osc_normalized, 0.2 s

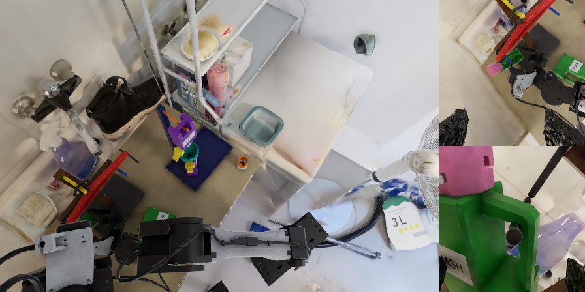R 364 262 179, 87 49 -7, 43 -68 60, 90. L 202 214 510, 65 7 -76, -33 -87 -36, 58. Camera 71 30 987, 32 -23 -92, -58 -81 0

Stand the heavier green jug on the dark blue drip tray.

[-0.004, 0.005, 0.022, 0.009, -0.006, 0.005, -0.92, 0.000, 0.000, 0.000, 0.000, 0.000, 0.000, -0.24]
